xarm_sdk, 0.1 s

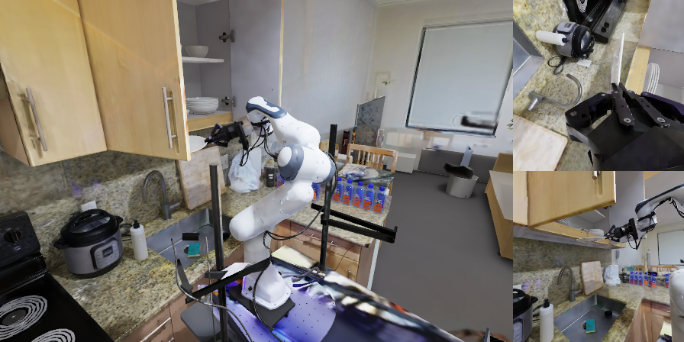R 384 -56 574, 53 77 -36, 6 39 92, 6. Camera -667 680 883, 66 -67 -34, -71 -70 0
arm.set_servo_cartesian([384.0, -55.7, 574.3, 111.5, 9.2, 149.2])
arm.set_gripper_position(53)

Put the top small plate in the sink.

arm.set_servo_cartesian([396.4, -47.5, 526.4, 114.8, 8.6, 152.3])
arm.set_gripper_position(0)
